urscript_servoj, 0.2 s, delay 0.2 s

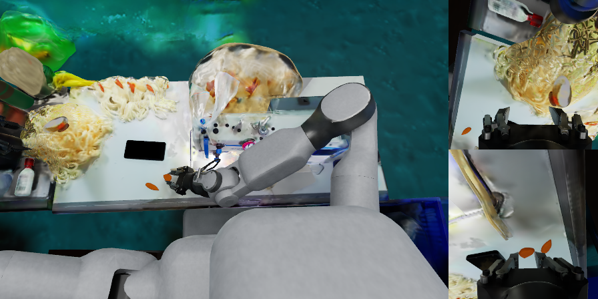R joints -153 -79 89 121 -81 8 -40, 277 219 45, 24 67 -70, -94 34 0, 25. L joints 83 32 -10 -61 113 22 -79, 377 609 210, 11 -32 -94, 94 34 0, 64. Camera 106 29 945, 28 -1 -96, -4 -100 0
servoj([-2.6717, -1.3705, 1.5560, 2.1035, -1.4101, 0.1424, -0.6913]) # right
rq_move(182) # right
servoj([1.4552, 0.5626, -0.1812, -1.0647, 1.9767, 0.3798, -1.3722]) # left
rq_move(70) # left

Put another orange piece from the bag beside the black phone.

servoj([-2.7070, -1.4472, 1.5682, 1.9961, -1.4016, 0.1500, -0.6716]) # right
rq_move(214) # right
rq_move(68) # left
